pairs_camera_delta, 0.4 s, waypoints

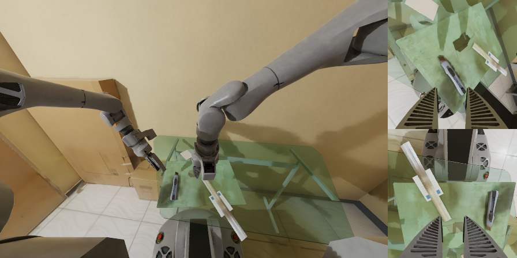R 43 214 517, 0 76 66, -100 2 -2, 45. L -180 210 594, 51 81 29, 69 -19 -70, 59. Base. Camera 602, 0 -86 -51

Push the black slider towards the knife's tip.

R: position x=+1 y=+1 z=-2 rotation rx=-0.2 ry=-0.4 rz=-0.4 grip=+1 | L: position x=+0 y=+0 z=+0 rotation rx=-0.1 ry=+0.0 rz=-0.2 grip=+1 | base forward=+0 left=+0 turn_left=+0.0
